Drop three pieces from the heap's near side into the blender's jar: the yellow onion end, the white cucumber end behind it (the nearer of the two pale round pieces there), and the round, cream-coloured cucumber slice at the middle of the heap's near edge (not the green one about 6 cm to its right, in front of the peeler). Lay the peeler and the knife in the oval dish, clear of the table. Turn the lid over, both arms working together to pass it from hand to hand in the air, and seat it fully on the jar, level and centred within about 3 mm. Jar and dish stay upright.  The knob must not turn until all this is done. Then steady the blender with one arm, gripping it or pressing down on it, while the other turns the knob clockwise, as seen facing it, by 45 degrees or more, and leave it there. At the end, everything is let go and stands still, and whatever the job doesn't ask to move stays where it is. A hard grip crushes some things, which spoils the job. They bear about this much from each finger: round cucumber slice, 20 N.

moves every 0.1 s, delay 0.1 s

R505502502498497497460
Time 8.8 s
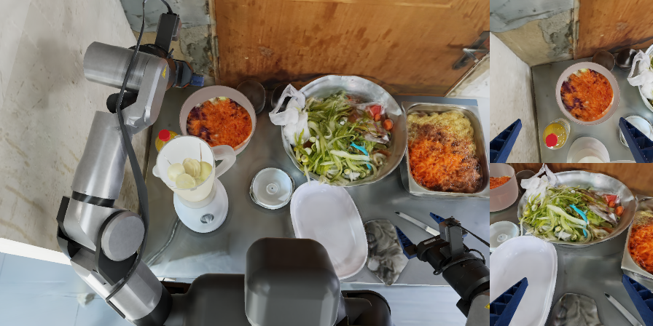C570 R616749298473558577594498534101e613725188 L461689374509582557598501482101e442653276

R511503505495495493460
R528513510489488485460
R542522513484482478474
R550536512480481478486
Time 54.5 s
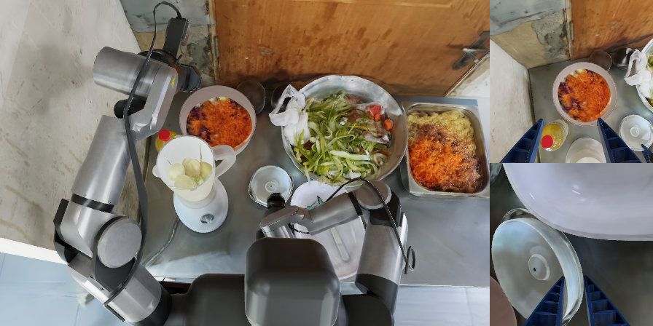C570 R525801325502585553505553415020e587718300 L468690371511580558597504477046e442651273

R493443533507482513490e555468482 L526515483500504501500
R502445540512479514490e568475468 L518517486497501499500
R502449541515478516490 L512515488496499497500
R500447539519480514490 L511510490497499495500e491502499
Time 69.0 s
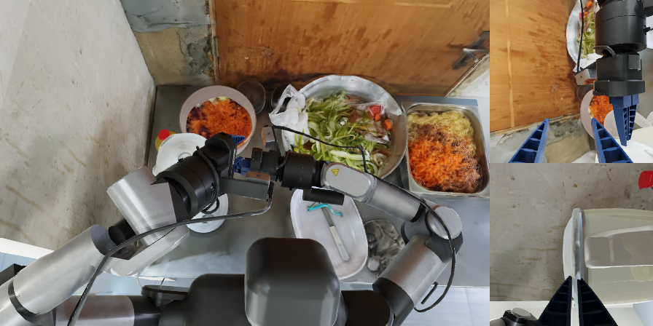C570 R482712326401498513499600501005e611718287 L499678322548562562490574433044e416653243

R501500500500500500507 L500500500500500500511
L500500500500500500506
R501499500
R503499499 L501500500
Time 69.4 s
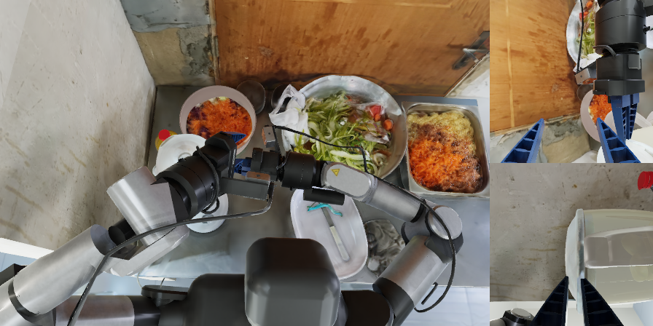C570 R483712326401499513499600501012e611718287 L499678322548562562490574433054e417653243

R505499500 L501501501
R507499499 L501502502499499500500
R509498498 L501503502
R512499497 L502504503498499500500
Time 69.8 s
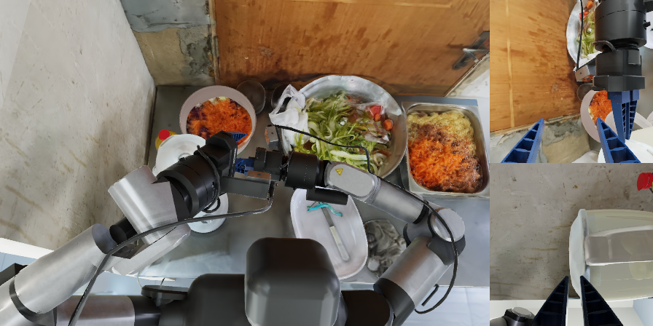C570 R486711326401498513499600501012e613718285 L500678323548562562491574433054e417653243

R513499497 L503505504497498499500
R516500498 L505507506497498499500
R518500497 L506508508496498499500
R518507496 L507512511494496499500
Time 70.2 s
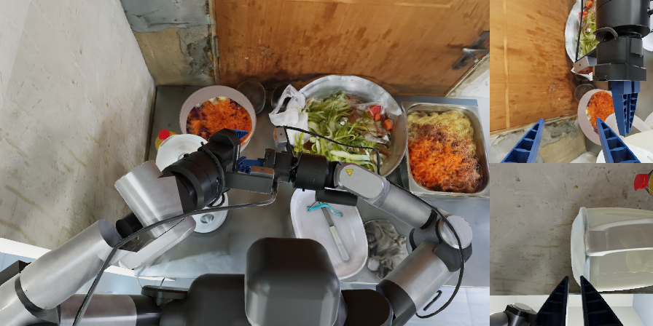C570 R492711325401498513499600501012e617718281 L502680325547564560493571430054e420651245

R517512495499499499500 L508513513494496499500
R510529492496497497500 L505519515490494499500
R504541491494496495500 L501522516485491499500
R495559489492494494500 L492527514479488499500
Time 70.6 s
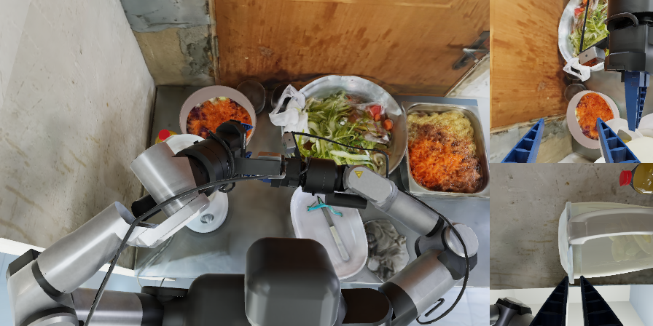C570 R496721322400503509502600497012e619722278 L504687331543572555501560420054e427648250

R490567487492494493500 L485529511476486499500
R488572484491494493500 L476532509473483499500
R488572483491494493500 L470534507470482500500
R489573482491495494500 L474537506473484500500
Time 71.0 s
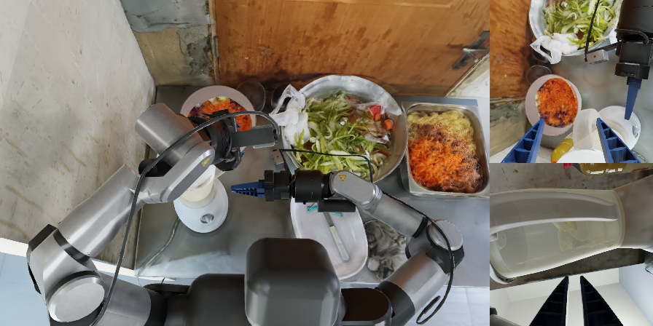C570 R492749316401513499513598487012e614731279 L495699334534588532521526406054e434648261

R489572482492496494500e482537496 L480540506477487500500
R490566483493497495500e482536494 L488541504483491500500
R490556486494498497500 L494541505488493500500
R493542490496498498500 L500533503494496500500
